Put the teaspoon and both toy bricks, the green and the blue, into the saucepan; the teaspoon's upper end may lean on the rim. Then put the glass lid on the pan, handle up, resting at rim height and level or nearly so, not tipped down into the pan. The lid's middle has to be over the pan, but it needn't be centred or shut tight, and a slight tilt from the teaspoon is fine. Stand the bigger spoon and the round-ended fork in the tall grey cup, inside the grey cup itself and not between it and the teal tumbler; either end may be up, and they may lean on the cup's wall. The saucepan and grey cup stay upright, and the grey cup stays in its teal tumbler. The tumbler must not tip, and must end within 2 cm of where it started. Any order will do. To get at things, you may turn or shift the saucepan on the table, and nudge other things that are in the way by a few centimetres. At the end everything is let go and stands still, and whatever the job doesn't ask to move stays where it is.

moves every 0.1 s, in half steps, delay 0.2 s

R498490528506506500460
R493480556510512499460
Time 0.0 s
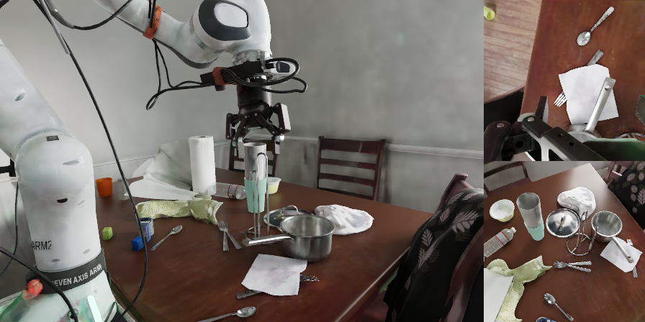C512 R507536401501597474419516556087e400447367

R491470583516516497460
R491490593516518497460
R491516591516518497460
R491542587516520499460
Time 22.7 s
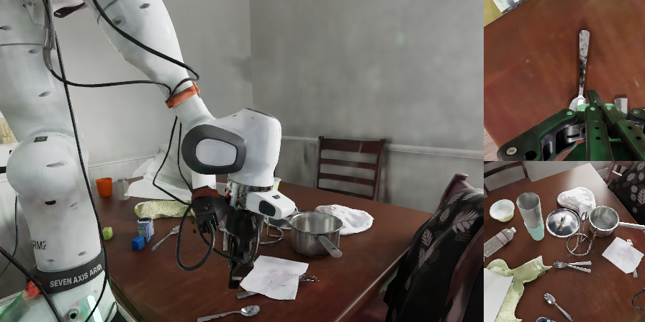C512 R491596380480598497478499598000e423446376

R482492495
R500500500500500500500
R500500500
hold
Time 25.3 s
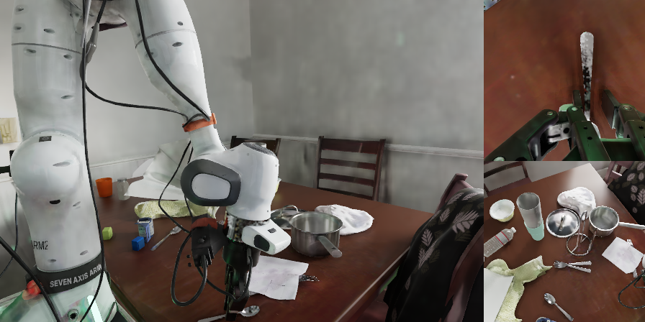C512 R489613380478597496484500599027e440450387

R518518497
R516518497
R516518497
R514518497
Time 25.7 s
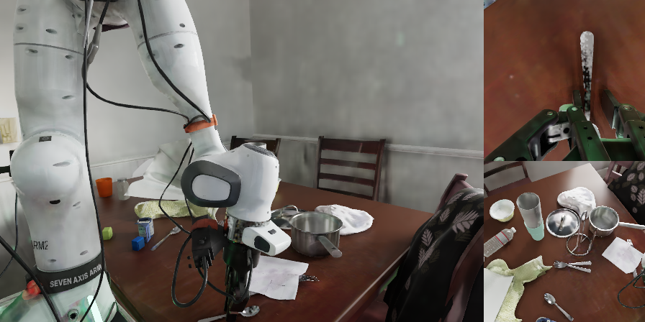C512 R489613380478598496483500599027e441451387

R514518495
R514518495
R514518495
R514518495
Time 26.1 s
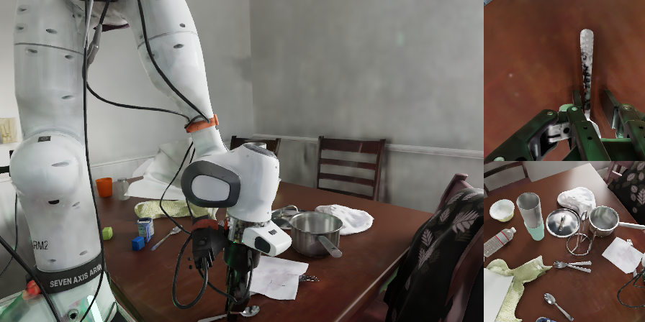C512 R489613380479598497484499599027e441451387

R514518495
R514518495
R514518495
R514518495
R514518495
R508512496
R504508496
R504508496498496498473
R504508496498496498473
R502506496498496498475
R500508498498496500484
R498506498498496500493
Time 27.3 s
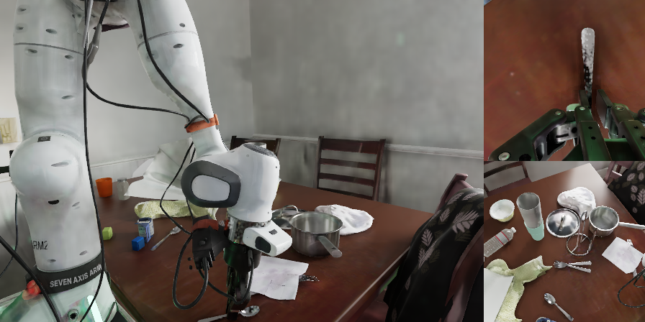C512 R490613379479598497484500599007e441451387

R498506498498496500495
R498506498498496500495
R498506498498496500495
R498506498
R498506498
R498506498
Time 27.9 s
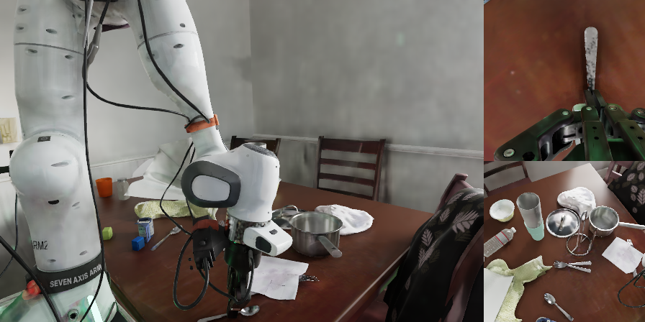C512 R490613379479598497483500599005e441451387

R498506498
R498484498
R498462498
R498414500
R498366504
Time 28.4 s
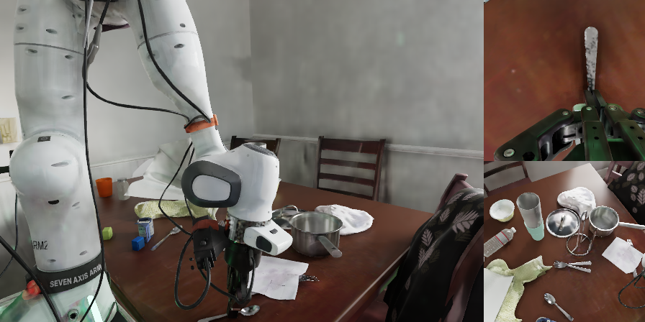C512 R490613379479598495480501598005e439450385

R496376508504508500495
R495404510508510498495
R488442507506508498495
R482470501504508502495
